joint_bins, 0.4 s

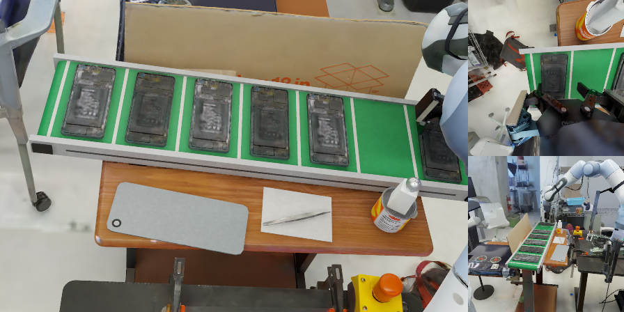R joints -33 44 0 -90 -1 134 -23, 587 -378 84, -1 1 -100, 17 99 0, 88. Camera 1 200 893, 54 -18 -82, -9 -98 15

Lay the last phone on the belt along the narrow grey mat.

128 128 128 129 128 128 128 255
